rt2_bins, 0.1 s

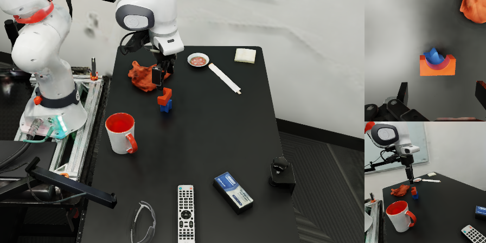R 341 78 128, -1 1 -100, 33 95 1, 88. Camera 432 -1052 1079, -2 70 -71, 100 3 0

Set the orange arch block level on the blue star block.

0 128 128 128 128 128 128 0
